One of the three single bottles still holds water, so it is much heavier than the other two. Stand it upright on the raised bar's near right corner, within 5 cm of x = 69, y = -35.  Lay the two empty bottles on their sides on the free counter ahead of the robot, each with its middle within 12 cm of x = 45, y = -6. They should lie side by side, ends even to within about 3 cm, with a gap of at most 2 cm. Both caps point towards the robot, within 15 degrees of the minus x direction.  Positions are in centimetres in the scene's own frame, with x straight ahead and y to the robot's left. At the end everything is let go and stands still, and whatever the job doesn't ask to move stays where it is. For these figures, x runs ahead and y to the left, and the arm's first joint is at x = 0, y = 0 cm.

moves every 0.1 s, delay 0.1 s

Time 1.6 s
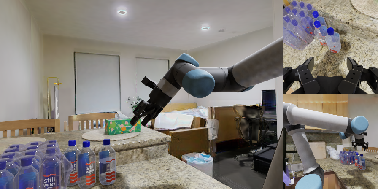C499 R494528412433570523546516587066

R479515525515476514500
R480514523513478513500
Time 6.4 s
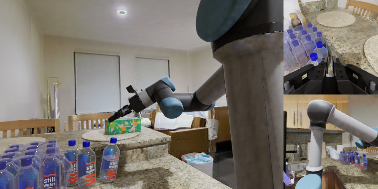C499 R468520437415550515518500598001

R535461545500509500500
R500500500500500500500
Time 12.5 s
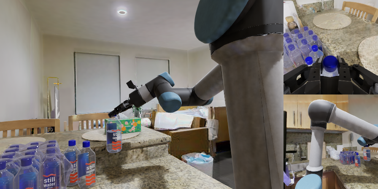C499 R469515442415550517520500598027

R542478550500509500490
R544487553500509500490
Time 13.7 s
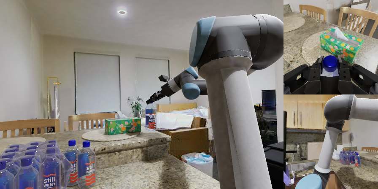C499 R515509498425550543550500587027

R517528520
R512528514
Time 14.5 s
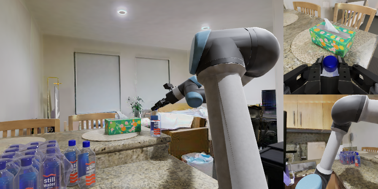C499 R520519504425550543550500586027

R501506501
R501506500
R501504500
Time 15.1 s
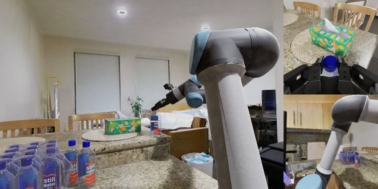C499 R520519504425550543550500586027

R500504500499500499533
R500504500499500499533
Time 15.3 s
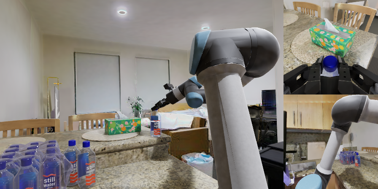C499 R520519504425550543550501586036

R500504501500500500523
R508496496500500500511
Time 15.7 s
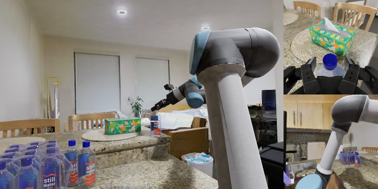C499 R523519503425551543550501586059

R521481464500498500500
R496491455500491500500
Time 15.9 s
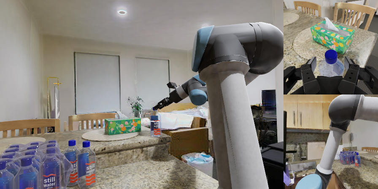C499 R526516497425551543550501587059

R471503454501485500500
R451514453501480500500
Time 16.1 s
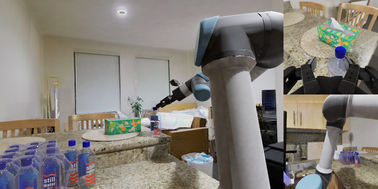C499 R523516489422551536542501591059

R450515453500479500500
R449515454500478500500
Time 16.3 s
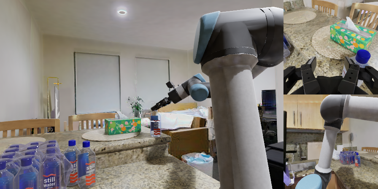C499 R514519481417550525530501595059

R449515454500479500500
R449515454501479501500
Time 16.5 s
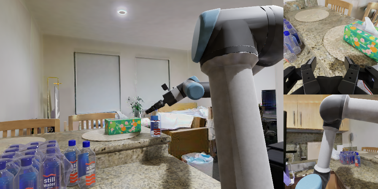C499 R504523472415550514517501599059

R449515453501479500500
R450516453501478500500
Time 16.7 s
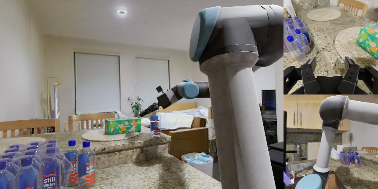C499 R495525464413550502503501600059

R450517454500478500500
R450517455500478500500
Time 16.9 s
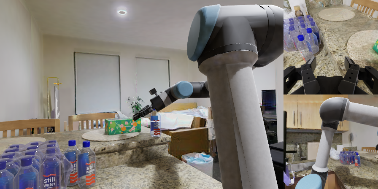C499 R486529455414550490489501599059

R450517455500479500500
R451517455500479500500
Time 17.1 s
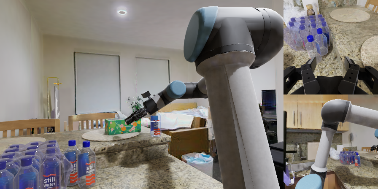C499 R477532447416550479476501597059

R451517455500479500500
R455516460500481500500
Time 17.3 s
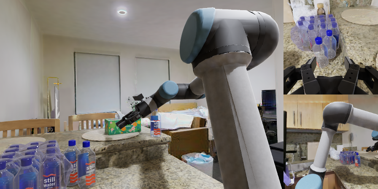C499 R468535439419550468464501593059

R460514465501485500500
R471510474500491500500
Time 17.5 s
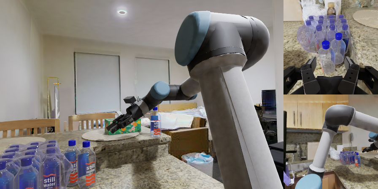C499 R461538432423550460454501589059

R478507480500495500500
R489504490
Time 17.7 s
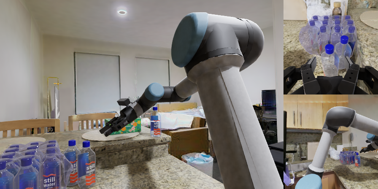C499 R456539428425550457451501587059

R495503496
R499501499
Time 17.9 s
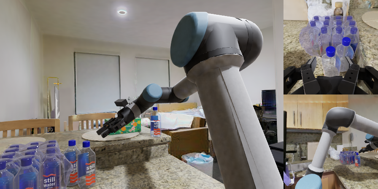C499 R455539427425550457450501587059

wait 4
R490507494
R480513488
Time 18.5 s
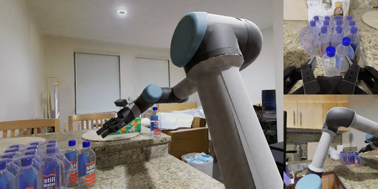C499 R454540427425550456450501587059

R470520482
R468522480
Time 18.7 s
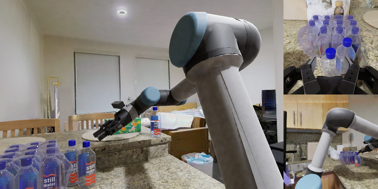C499 R449543424425550457450501587059

R473519483500500500490
R479514487500500500490
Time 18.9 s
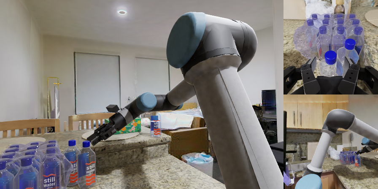C499 R444547420425550457450501587058

R490507494500500500460
R496503497500500500460
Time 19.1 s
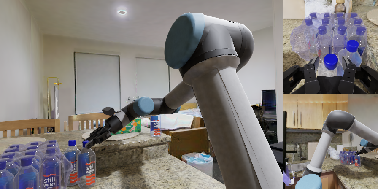C499 R441549419425550457450500587047

R500500500500500500460
R500500500500500500468
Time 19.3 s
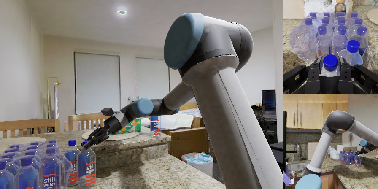C499 R441549419425550457450500587027

R500500500500500500472
R500500500500500500472
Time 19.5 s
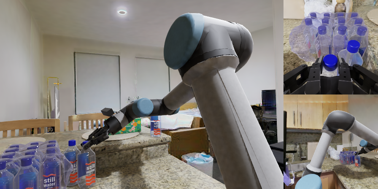C499 R441549419425550457450500587027

R500492500500500500472
R500484500
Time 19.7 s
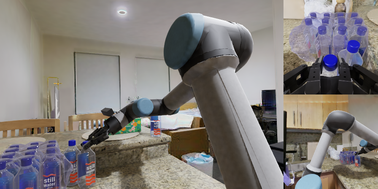C499 R441549419425550456450501587027

R500478501
R500478501
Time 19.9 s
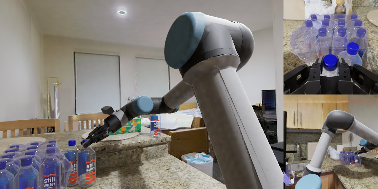C499 R441545419425550456450501587027

R500485501
R500491500
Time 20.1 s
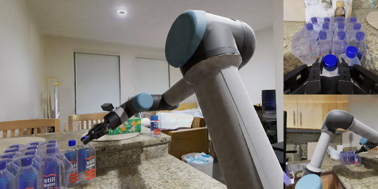C499 R441542419425550456450501587027

R500496500
R500496500
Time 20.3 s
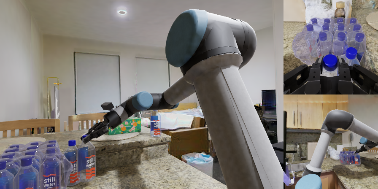C499 R441542419425550456450501587027

R500496500
R500496500
R500497500
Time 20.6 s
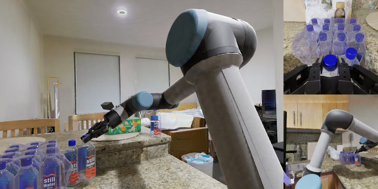C499 R441542419425550456450501587027

hold
hold
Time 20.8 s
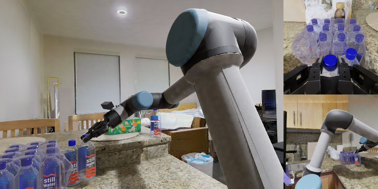C499 R441541419425550457450500587027

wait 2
R512500499
R523499498501500500490
R535500497507495500490
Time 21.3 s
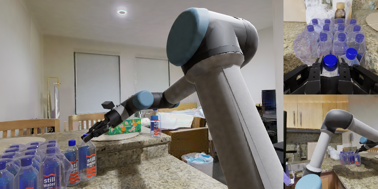C499 R445541418425550457450500587027

R538500496513491500490
R543502496521485500490
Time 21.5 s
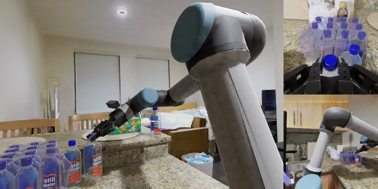C499 R451541418427553457446494584027

R545503496525483500490
R547505496527481499490
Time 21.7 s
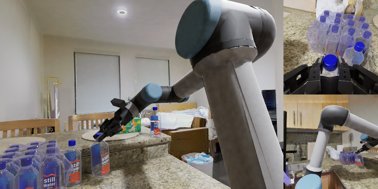C499 R459541417432560458437481576027

R547506495526481499490
R547508495526481499490
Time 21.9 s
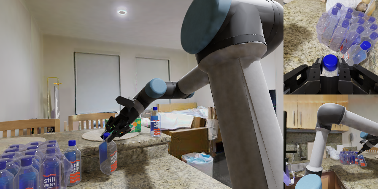C499 R468542417437567461429470563027

R546510495526481500490
R546512496527481500490
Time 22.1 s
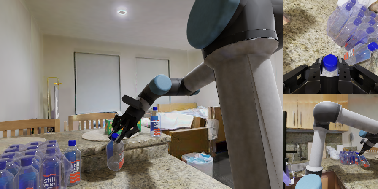C499 R476543416441573465422460548027

R545512496527481500490
R545514496527481500490
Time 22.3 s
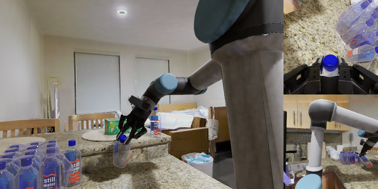C499 R484545415445579472417453531027

R544516496526481500490
R544520496526481499490
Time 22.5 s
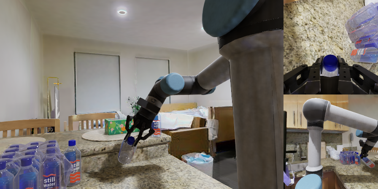C499 R492547414448583479415449512027

R542521497526481499490
R541523497527481500490
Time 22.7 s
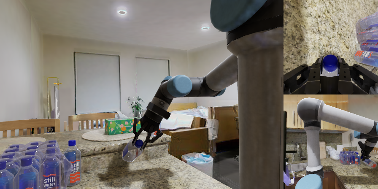C499 R500551414451586487414450493027

R540525497527481500490
R539527496527481500490
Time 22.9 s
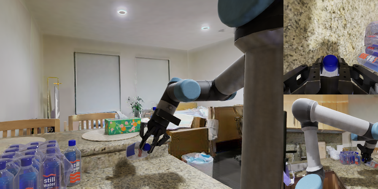C499 R507555414451587496416452474027

R538528497526481499490
R533530497525482500490
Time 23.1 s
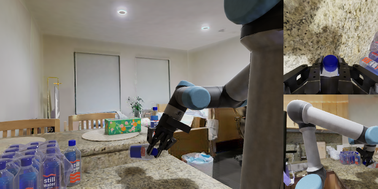C499 R514559413451587506420458456027

R528533498524483500490
R520539497518487500490
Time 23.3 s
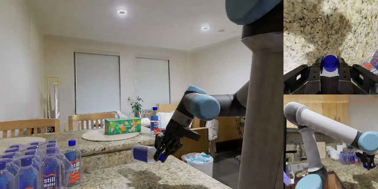C499 R519565413450586514426466442027

R515543498513491500490
R507543498506496500490
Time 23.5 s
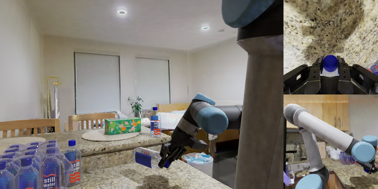C499 R522572413449584519430473434027

R503540499
R500530499
